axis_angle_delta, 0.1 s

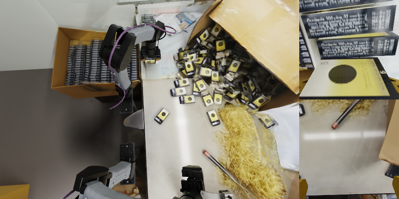R 278 -233 316, 46 0 -89, 0 -100 -1, 93. L 162 407 59, -1 -2 -100, 100 -1 -1, 65. Camera 130 -54 837, 2 25 -97, 100 -6 0

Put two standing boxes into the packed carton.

right position: 0.0 0.0 0.0
left position: -3.8 -0.9 2.6; rotation: -0.13 -0.43 0.89 0.4; gripper: 5.4
